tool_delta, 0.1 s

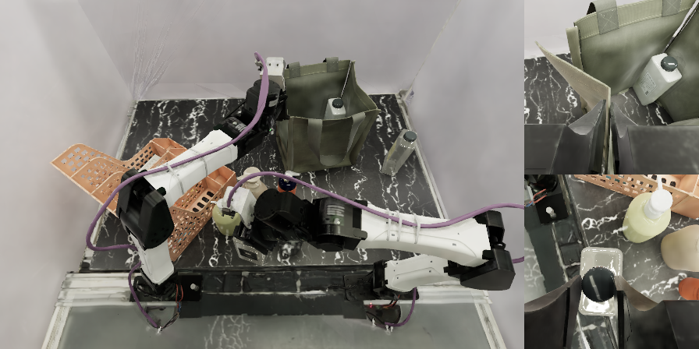R -48 619 210, -74 64 22, 28 0 96, 33. L 44 556 576, 33 22 92, 94 -16 -30, 3. Camera 846, -2 86 51, 100 2 0

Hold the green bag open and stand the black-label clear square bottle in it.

R572528423486525511467 L500500500500500500497
